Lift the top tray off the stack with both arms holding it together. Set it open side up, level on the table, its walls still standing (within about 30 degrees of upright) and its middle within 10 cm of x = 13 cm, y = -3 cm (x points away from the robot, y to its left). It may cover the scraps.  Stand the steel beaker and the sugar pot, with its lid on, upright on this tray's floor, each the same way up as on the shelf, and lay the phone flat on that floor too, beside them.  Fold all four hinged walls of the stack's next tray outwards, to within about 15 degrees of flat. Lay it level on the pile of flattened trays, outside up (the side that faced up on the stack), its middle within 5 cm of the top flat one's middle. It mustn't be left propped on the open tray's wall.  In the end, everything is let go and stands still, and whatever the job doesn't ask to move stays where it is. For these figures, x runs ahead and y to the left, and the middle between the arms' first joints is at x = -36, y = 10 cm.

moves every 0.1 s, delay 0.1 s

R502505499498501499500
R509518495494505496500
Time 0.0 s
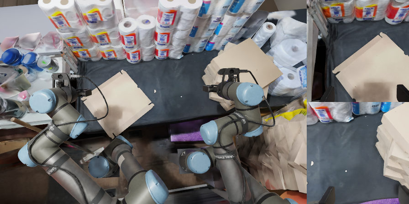C573 R581700333499589546600499503087 L411700325498588547600500503087

R520537489487511491500
R532552481482516485500
R542559473478520479500
R550558465478521473500
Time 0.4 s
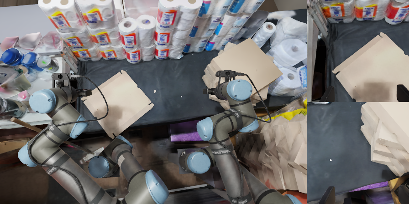C573 R590713328517594529598485490087 L411700325498588547600500503087

R556549461478520467500
R560536460480517463500
R560520464483512460500
R556506472487507459500
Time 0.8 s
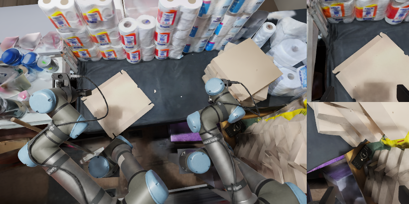C573 R610730314558581496578442477087 L411700325498588547600500503087

R548494482489501460500
R539488492491496464500
R530485500493492469500
R521485505495491475500
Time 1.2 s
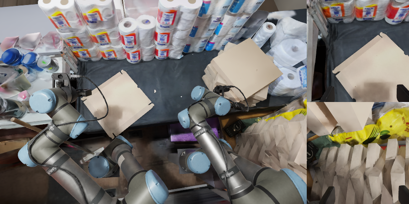C573 R628728308590543487541410487087 L411700325498588547600500503087

R513488507496492482500
R507493505498495489500
R503497503499497496500
hold
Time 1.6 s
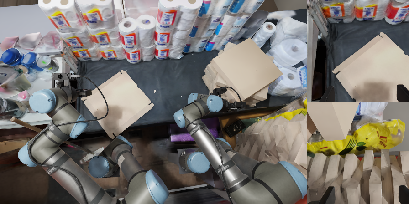C573 R632724310597522494522403493087 L411700325498588547600500503087

hold
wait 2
R500501499499500499500
R502501497496500497500
R504500495492500494500
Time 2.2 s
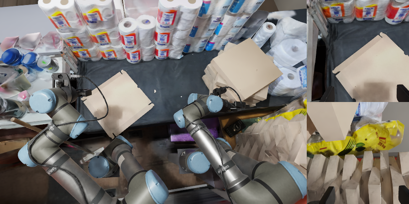C573 R633724310598521494521402494087 L411700325498588547600500503087

R507499492487499492500
R509498490483498489500
R510496489478497487500
R510494490475497484500
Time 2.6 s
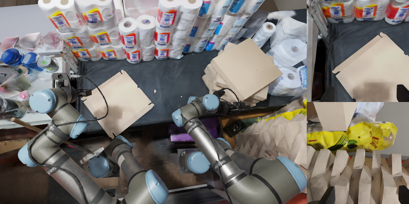C573 R635724307599509493510401512087 L411700325498588547600500503087

R510491492471497483500
R509489494468496481500
R508486497465496480500
R505485502463495480500
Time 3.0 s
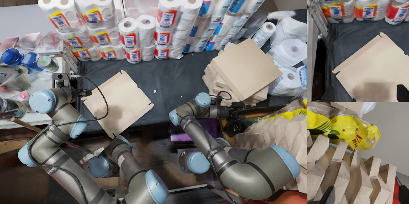C573 R639721304599485499487413547087 L411700325498588547600500503087

R502484508461495480500
R499485513459495480500
R496487518457495479500
R494491523456496479500
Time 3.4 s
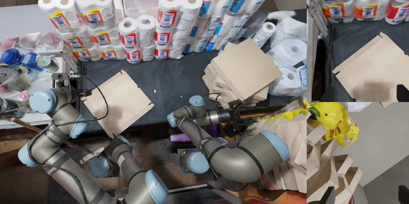C573 R639715307592464519465452581087 L411700325498588547600500503087

R491495527455497479500
R490501530455498480500
R488507532455498481500
R488513532455499482500
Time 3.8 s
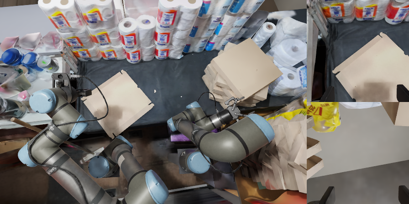C573 R636714317580460545457514589087 L411700325498588547600500503087

R488518530456500482500
R489523528458501482500
R490527525460501482500
R492529522462502483500
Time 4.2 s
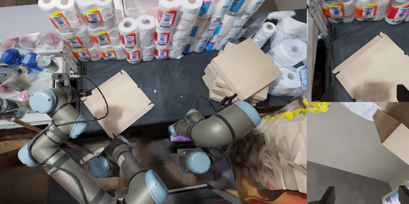C573 R632721328572473564466567566087 L411700325498588547600500503087

R494530518464503484500
R496530514468503485500
R498528510471503486500
R499525507475502488500
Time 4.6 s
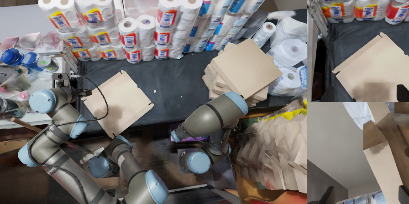C573 R630731334570489570484594530087 L411700325498588547600500503087

R499522505478502489500
R500518503483502491500
R500514502487502493500
R500508501492501496500
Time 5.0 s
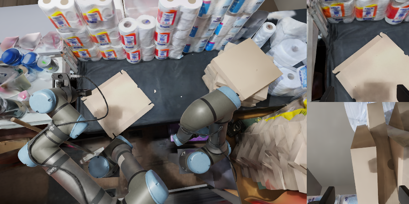C573 R629739336571498570498600505087 L411700325498588547600500503087

R500504501496500499500
hold
hold
hold
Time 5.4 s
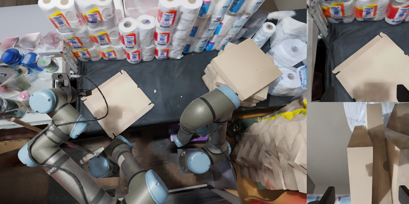C573 R629740336572501570500600500087 L411700325498588547600500503087

hold
L500500503500501500500
L502501513501504501500
L505501527503508502500
L510502542505512503500
L517505554506515504500
